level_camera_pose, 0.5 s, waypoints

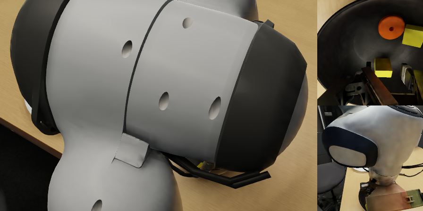R 82 810 584, -28 95 15, -55 -3 -84, 50. Camera 856, 0 77 64, 100 0 0
R520702396472595515445497416050

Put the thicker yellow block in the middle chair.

R519705398472595514446497416049
